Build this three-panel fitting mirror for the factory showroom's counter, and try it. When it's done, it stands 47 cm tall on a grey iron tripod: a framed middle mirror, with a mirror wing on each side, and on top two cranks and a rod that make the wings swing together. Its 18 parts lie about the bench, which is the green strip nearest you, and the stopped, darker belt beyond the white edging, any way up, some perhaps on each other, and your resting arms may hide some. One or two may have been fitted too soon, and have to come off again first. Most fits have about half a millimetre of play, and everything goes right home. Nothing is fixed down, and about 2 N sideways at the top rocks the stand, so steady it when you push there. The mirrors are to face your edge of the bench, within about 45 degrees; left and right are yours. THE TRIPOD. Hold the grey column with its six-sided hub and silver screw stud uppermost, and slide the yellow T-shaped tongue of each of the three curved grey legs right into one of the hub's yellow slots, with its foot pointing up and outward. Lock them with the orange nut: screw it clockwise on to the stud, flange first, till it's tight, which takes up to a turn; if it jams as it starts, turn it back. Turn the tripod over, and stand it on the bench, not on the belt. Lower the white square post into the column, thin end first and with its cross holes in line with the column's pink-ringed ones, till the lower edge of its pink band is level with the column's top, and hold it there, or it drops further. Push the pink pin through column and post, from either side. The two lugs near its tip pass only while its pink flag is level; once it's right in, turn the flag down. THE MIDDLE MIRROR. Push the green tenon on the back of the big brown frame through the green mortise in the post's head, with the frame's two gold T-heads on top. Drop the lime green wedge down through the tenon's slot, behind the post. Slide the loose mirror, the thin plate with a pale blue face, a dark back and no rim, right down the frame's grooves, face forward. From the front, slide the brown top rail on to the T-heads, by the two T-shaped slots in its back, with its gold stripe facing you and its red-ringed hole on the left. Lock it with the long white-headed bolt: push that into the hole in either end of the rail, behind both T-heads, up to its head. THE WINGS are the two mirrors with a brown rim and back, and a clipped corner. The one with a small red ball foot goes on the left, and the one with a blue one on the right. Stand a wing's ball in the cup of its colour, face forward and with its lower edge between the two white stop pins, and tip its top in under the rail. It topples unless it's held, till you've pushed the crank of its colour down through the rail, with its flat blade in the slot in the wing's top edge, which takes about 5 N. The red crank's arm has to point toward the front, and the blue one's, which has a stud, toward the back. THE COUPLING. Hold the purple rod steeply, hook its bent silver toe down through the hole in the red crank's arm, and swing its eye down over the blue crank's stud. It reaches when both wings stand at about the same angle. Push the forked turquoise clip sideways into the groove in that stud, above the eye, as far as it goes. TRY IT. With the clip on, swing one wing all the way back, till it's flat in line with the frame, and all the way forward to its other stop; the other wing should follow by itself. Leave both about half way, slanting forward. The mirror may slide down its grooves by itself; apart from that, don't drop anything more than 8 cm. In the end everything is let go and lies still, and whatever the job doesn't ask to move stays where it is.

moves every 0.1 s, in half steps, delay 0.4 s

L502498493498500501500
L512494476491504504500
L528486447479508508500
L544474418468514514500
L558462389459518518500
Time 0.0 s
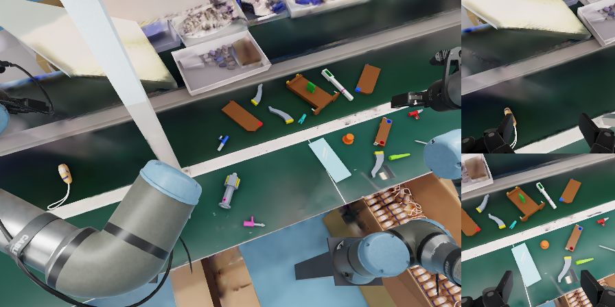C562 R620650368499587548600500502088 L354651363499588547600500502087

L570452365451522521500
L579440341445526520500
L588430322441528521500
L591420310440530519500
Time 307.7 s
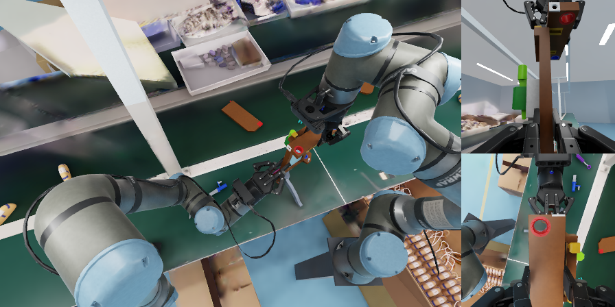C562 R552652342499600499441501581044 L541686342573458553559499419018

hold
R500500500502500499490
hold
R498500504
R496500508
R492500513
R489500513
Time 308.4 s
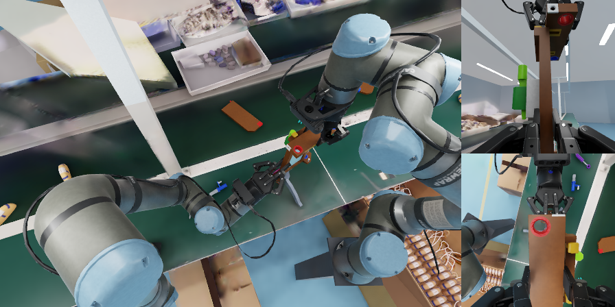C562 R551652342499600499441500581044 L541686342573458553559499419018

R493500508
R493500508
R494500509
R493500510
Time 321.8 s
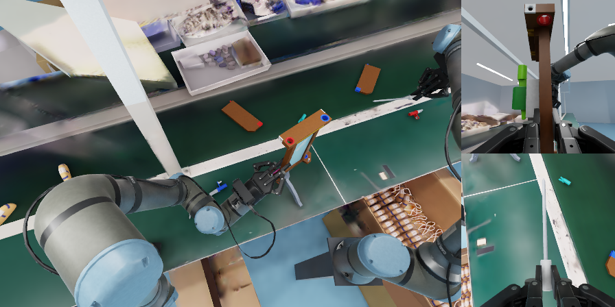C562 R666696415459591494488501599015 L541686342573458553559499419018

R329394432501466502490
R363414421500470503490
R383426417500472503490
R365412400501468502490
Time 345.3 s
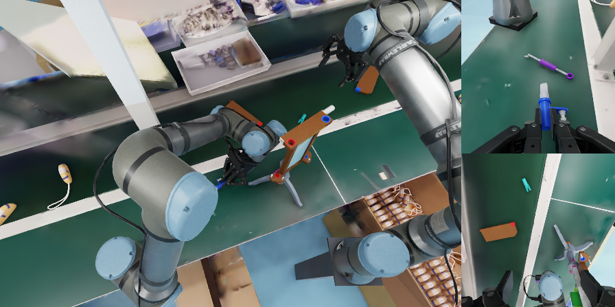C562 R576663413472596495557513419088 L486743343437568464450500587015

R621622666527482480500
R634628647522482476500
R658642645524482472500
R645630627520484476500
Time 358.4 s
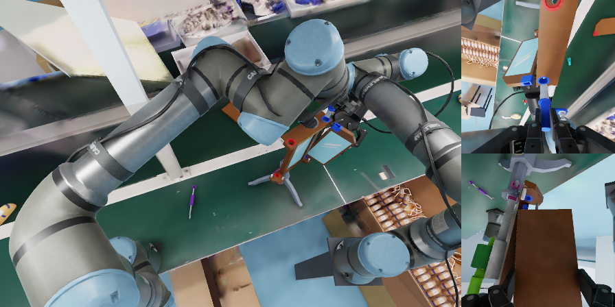C562 R569679347445541427583519448080 L561631355541584535436499577014

R500516500
R499514498
R500512500
R497504502498500497490
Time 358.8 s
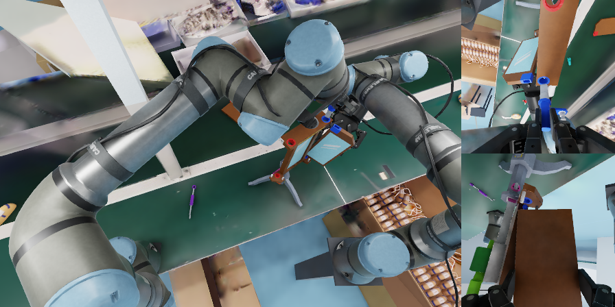C562 R569681347445541427583519448080 L561631355541584535436499577014

R495500504495500494490
R492498503495500489490
R494498502496500491490
R494498502497500492490
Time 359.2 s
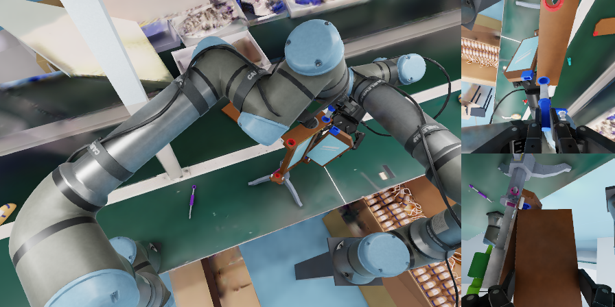C562 R569683347445541427583518448080 L561631355541584535436499577014

R495496504496500495490
R495498504496500495490
R497498502496498495490
R497500502496498495490
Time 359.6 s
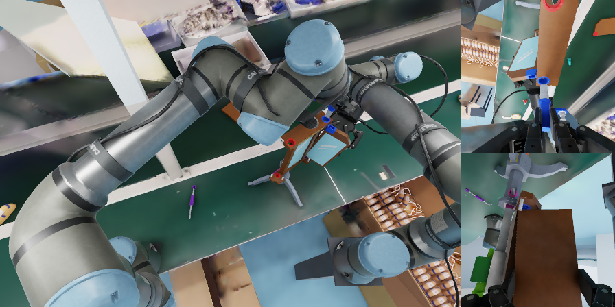C562 R568682348447542426584512447080 L561631355541584535436499577014

R497498502496498495490
R496498501496500495490
R496498501496500495490
R494500502495500494490
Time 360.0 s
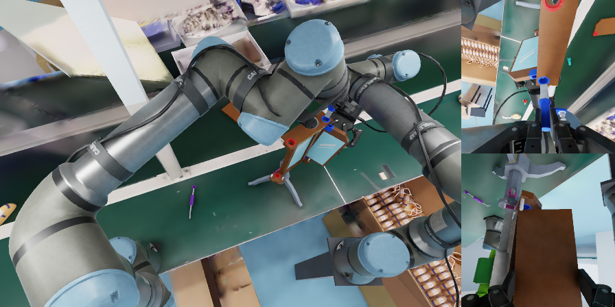C562 R567682349449542425584509447080 L561631355541584535436499577014

R495498504497500492490
R495498504498500494490
R497498502498500494490
hold
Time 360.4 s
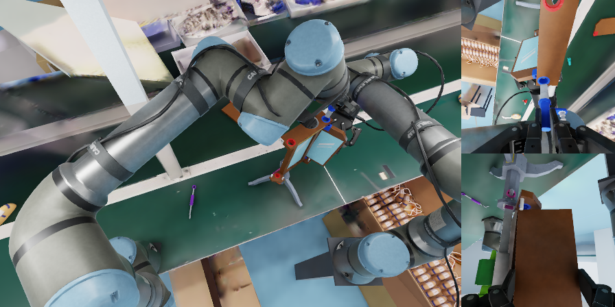C562 R567682349450541424584505447080 L561631355541584535436499577014

hold
hold
hold
hold
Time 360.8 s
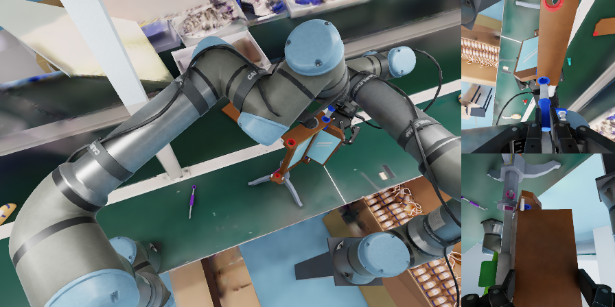C562 R566681350451542424584501446080 L561631355541584535436499577014

hold
L500500500502498499490
L500506500
L500512500
L500516500
L500516500
L500514500
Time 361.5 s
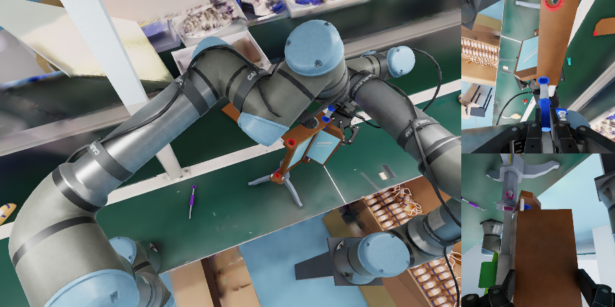C562 R566681349451542424585501447080 L561631355542583536435499576014

L500512500
L500510500
L500510500
L498510501
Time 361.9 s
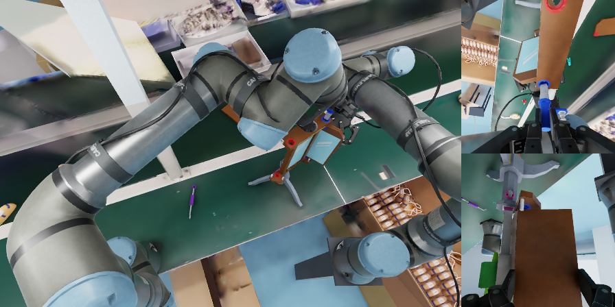C562 R566681349451542424585501447080 L561634355542583536435499576014

L500508500
L500506500
L500506500
L500508500
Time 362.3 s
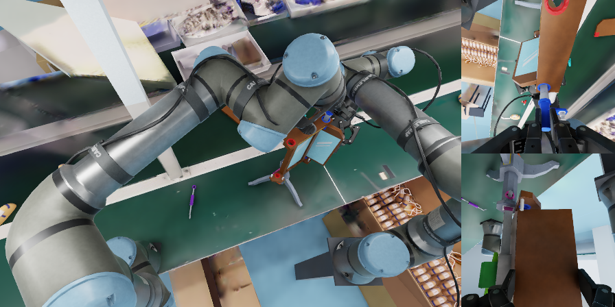C562 R566681349451542424585501447080 L561636355542583536435499576014

L500506500
L500506500
L498506501
L500506500
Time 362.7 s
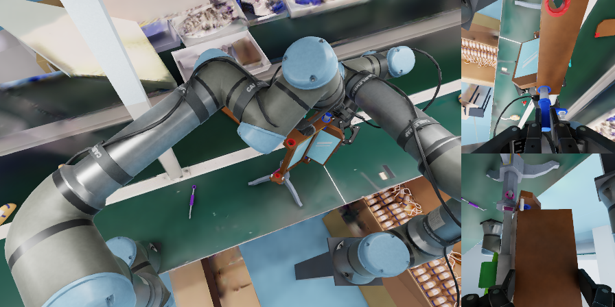C562 R566681349451542424585501447080 L561637355542583536435499576014

L500504500
L500504500
L500506500
L500506500
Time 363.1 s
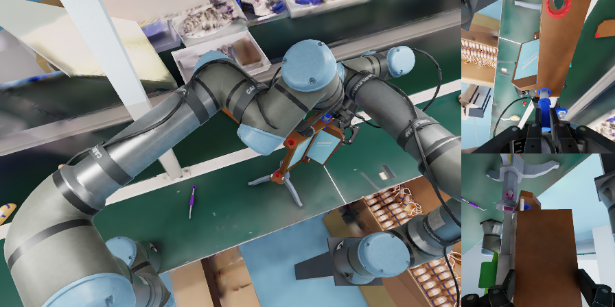C562 R566681349451542424585501447080 L561638355542583536435499576014

L500506500
hold
hold
hold
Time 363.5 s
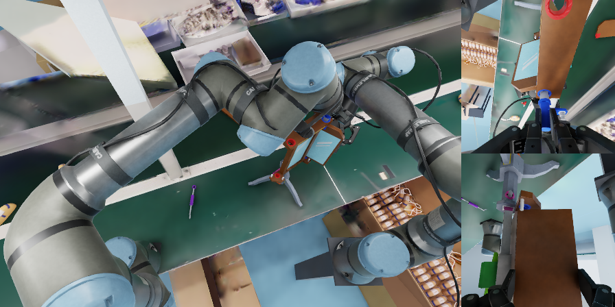C562 R566681349451542424585501447080 L561639355542583536435499576014

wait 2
L500504500
L500506500
L501508502
L501508502
L501506502
L500508500
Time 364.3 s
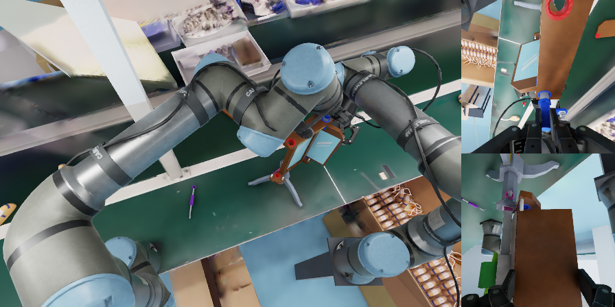C562 R566681349451542423585501447080 L561640355542583536435499576014

L500506500
L500506500
L500504500
L500504500
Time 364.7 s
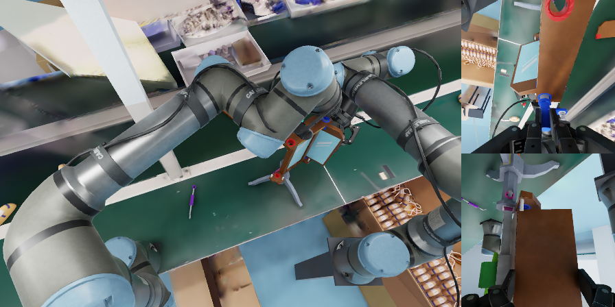C562 R566681349451542424585501447080 L561641355541583536435499576014

L500504500
L500504500
L500504500
L500504500
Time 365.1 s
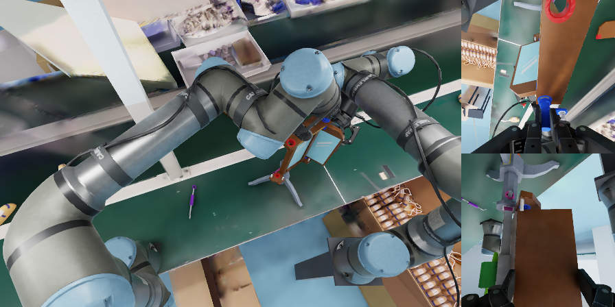C562 R566681349451542424585501447080 L561642355541583536435499576014

L500506500
L500504500
L500504500
L500504500
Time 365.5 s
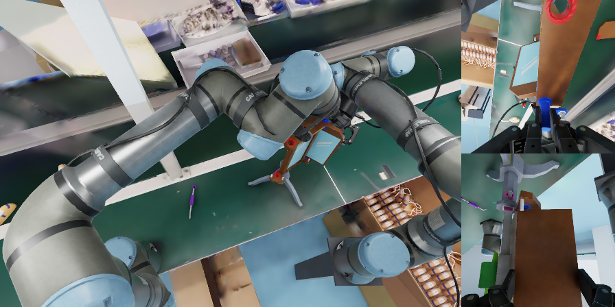C562 R566681349451542424585501447080 L561643355542583536435499576014

L500504500
L500504500
L500504500
L500504500
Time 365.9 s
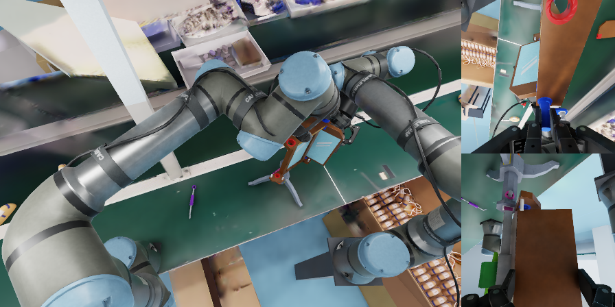C562 R566681349451542424585501447080 L561643355542583537435499576014

L500504500
L500504500
L500504500
L500504500
L500504500
L500504500
L500506500
L500506500
L500506500
L500506500
L500506500
L500506500
L500506500
L500506500
L500506500
L500506500
L500506500
L500506500
L500506500
L500506500
L500506500
R500500500500500500514 L500506500498500501514
R500500500500500500508 L500506500498500501514
R500500500500500500508 L500506500498500501514
R500500500500500500505 L501500502500500500507
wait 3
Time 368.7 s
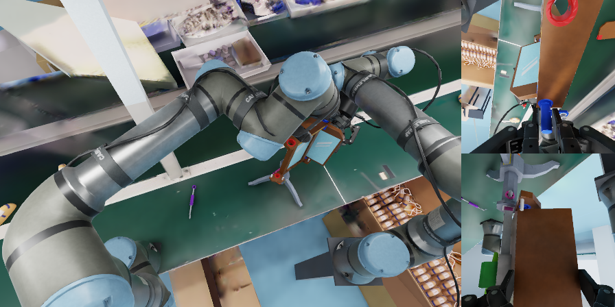C562 R566681350451542424585501447088 L561644355542584536435499576028

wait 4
R502498503 L496496498
R506496508 L495492496
R508494511 L494488495
R507496510 L495488494
R506496508 L494488495
R506496508 L494488495
R506496508 L494488495
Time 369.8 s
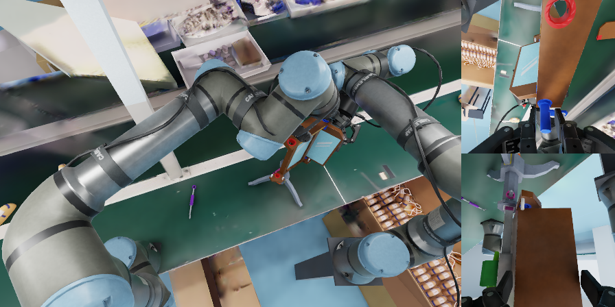C562 R567681351451542424584501446088 L561643355542584536435499576028

R505498506 L496490495
R505498506 L496492495
R504498505 L496492495
R504498505 L496492495
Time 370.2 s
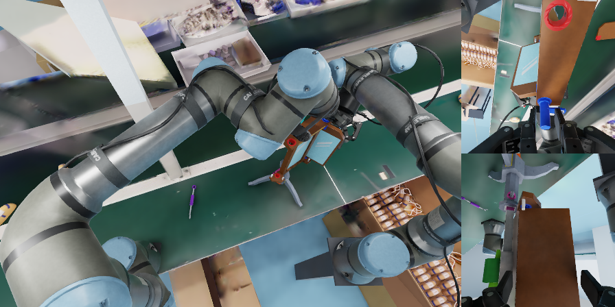C562 R567680352451542424584501446088 L560641354542584536435499576028

R504500505 L496492495
R504500505 L498492497
R504498505 L496492495
R502498503 L498494497
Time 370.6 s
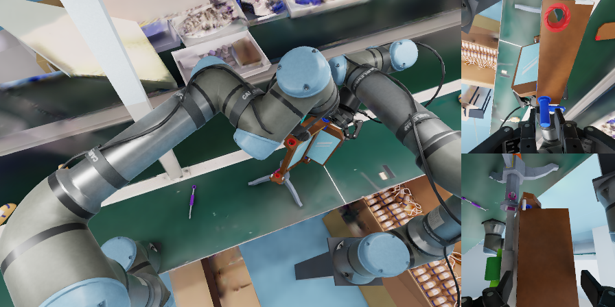C562 R568679353451542424584501446088 L559640354542584536435499576028

R504498505 L498496497500500500540
R504500502 L498496497500500500540
R505500504 L496494495500500500540
R505500504 L496492495500500500540
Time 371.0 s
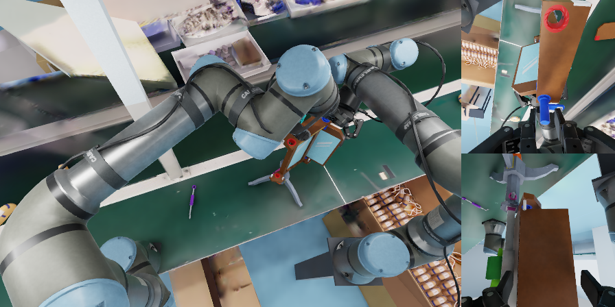C562 R568679354451542424584501446088 L559639353542584536435499576028

R504498505 L498494497500500500536
R504498505 L496494498500500500524
L497498500500500500513
L499498498
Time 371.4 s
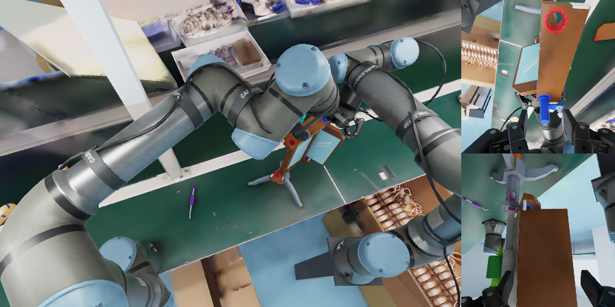C562 R569679354451542424584501446088 L558639353542584536435499576063

hold
hold
hold
hold
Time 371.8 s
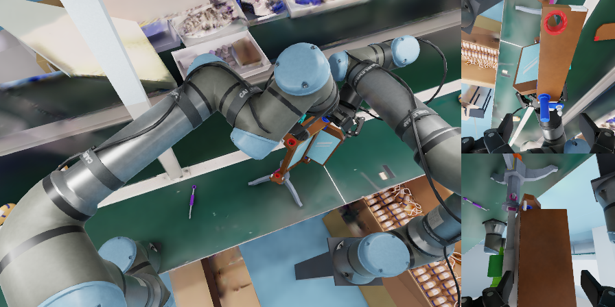C562 R569678355451542424584501446088 L558638352542584536435499576088

R503506500
R512522506505498496500
R525548514511496492500
R539572523518494484500
R551590530523496481500
R561602540528496474500
R569610547532498472500
R573610556535500470500
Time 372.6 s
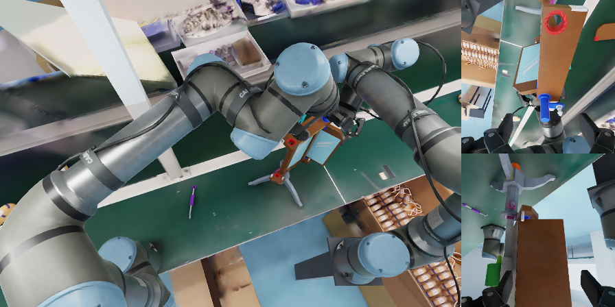C562 R573685357455549425586500448088 L558638352542584536435499576088

R576606561535504470500
R576598563536508471500
R573586563534510472500
R567572558533510474500
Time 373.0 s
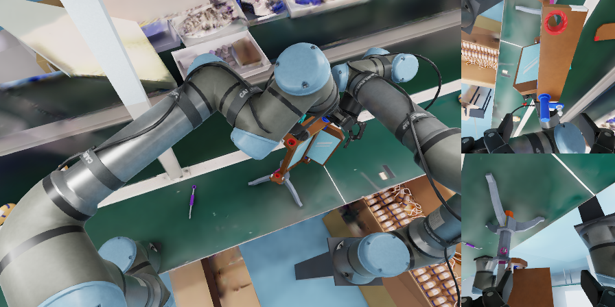C562 R585705365466568436586495450088 L558638352542584536435499576088

R558554552528510477500
R544540540521508482500
R528524524513506491500
R513510511506502495500
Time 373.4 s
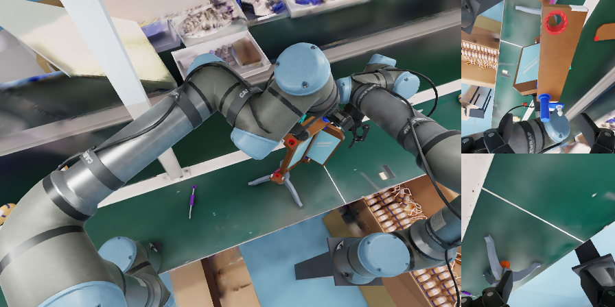C562 R598721377477586454582492444088 L558638352542584536435499576088

R504502502
hold
hold
hold
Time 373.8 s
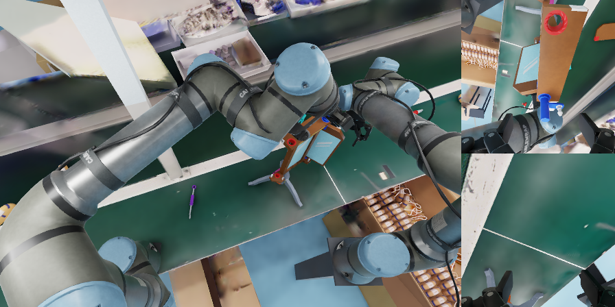C562 R604726382482591464579491440088 L558638352542584536435499576088

R504502505
R516514518504500495500
R535528541512500489500
R556544563520502483500
R574552582525502480500
R594560595527504473500
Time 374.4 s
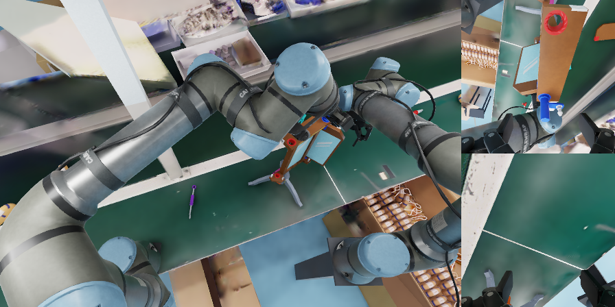C562 R605727383483592464579491440088 L558638352542584536435499576088

R612560606531506468500
R628558615536508464500
R639552616539512462500
R650544614542514459500
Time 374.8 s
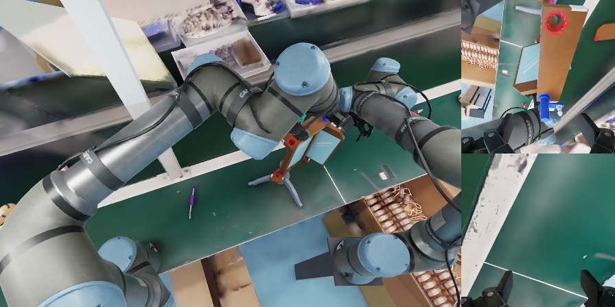C562 R617735396495597478578490438088 L558638352542584536435499576088

R658534605541518458500
R662524590540520456500
R663512577538522457500
R655500560539524459500
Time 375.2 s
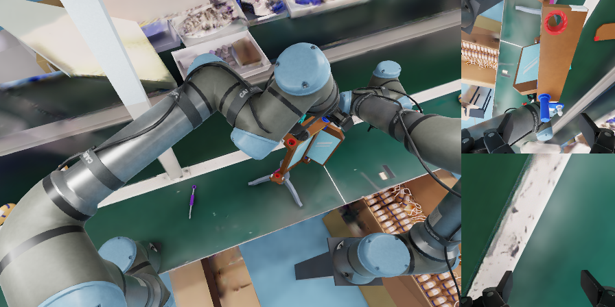C562 R641744417517598502571489430088 L558638352542584536435499576088

R648494540536524461500
R635488525533526464500
R621486510528524467500
R603484499524522472500
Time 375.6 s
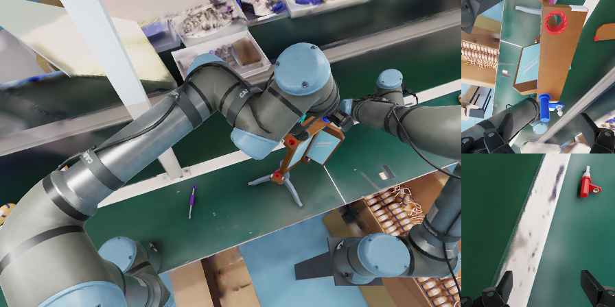C562 R670747432544587521558490419088 L558638352542584536435499576088

R584484493521518477500
R562490490515514484500
R537494493510508490500
R516500495504504495500
